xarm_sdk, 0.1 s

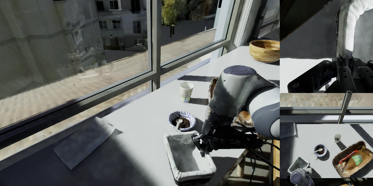R 357 136 111, 8 7 -99, 79 60 11, 7. Camera 318 566 648, 50 -66 -55, -82 -57 -5
arm.set_servo_cartesian([356.5, 135.7, 110.9, 173.7, -0.5, 127.5])
arm.set_gripper_position(70)

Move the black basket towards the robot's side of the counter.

arm.set_servo_cartesian([356.3, 141.1, 89.0, 172.0, 0.1, 128.0])
arm.set_gripper_position(0)
